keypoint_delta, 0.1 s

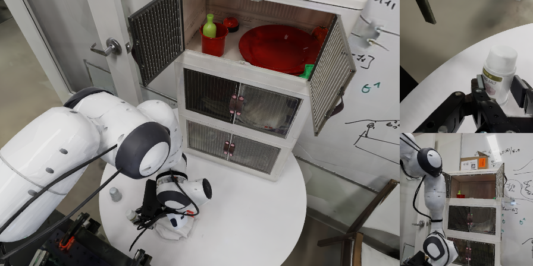R -239 1012 361, -78 62 -7, 0 11 99, 37. Camera 1100, 0 80 60, 100 0 0

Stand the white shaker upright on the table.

R493543488489493563491481489
